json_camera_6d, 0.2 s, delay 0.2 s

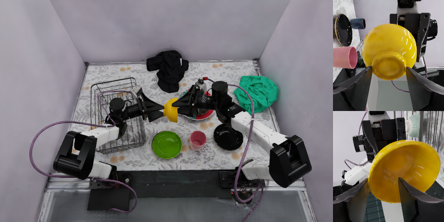R 42 -18 816, -93 -11 35, 25 52 82, 47. L -21 -5 851, 95 -29 13, -3 -51 -86, 55. Camera 960, -3 -51 -86
{"right": {"position": [0.042, -0.018, 0.816], "rotation": [0.276, -0.846, 0.456, 0.249, 0.521, 0.816], "gripper": 0.047}, "left": {"position": [-0.021, -0.005, 0.851], "rotation": [-0.317, -0.813, 0.488, -0.031, -0.505, -0.862], "gripper": 0.055}}

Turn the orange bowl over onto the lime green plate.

{"right": {"position": [0.038, -0.034, 0.802], "rotation": [0.298, -0.851, 0.432, 0.213, 0.500, 0.839], "gripper": 0.048}, "left": {"position": [-0.021, -0.005, 0.851], "rotation": [-0.317, -0.814, 0.486, -0.032, -0.504, -0.863], "gripper": 0.014}}
